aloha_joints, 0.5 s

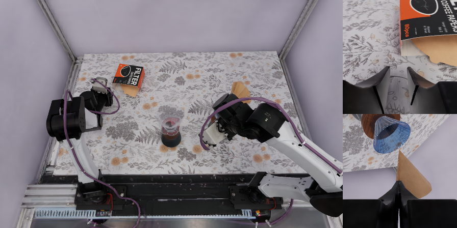R joints 49 65 76 -75 22 -84, 222 -192 272, 57 7 -82, 63 60 49, 0. L joints 9 118 42 61 19 8, 483 335 43, 96 -17 -23, -19 -98 -6, 29. Camera -181 9 953, 51 2 -86, 0 -100 -2
[0.158, 2.053, 0.729, 1.070, 0.323, 0.147, 0.33, 0.858, 1.128, 1.326, -1.302, 0.392, -1.463, 0.00]

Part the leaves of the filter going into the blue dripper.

[0.156, 2.053, 0.730, 1.071, 0.332, 0.148, 0.33, 0.876, 1.067, 1.096, -1.137, 0.412, -1.449, 0.00]
